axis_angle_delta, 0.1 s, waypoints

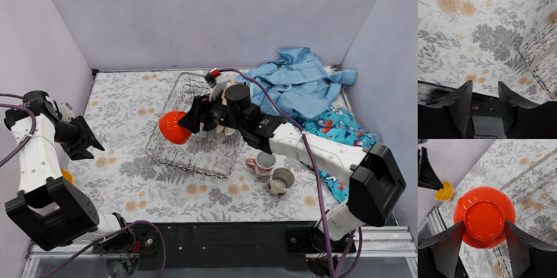R 303 97 253, 48 84 -25, 67 -54 -51, 55. L 239 387 180, 32 -11 -94, 53 -80 27, 36. Camera -128 22 849, 52 2 -86, 0 -100 -2

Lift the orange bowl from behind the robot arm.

right position: 1.4 0.8 -1.1; rotation: -0.95 -0.28 0.15 8.0; gripper: 3.7
left position: -1.2 4.4 -2.3; rotation: 0.92 0.37 -0.15 6.0; gripper: 3.6
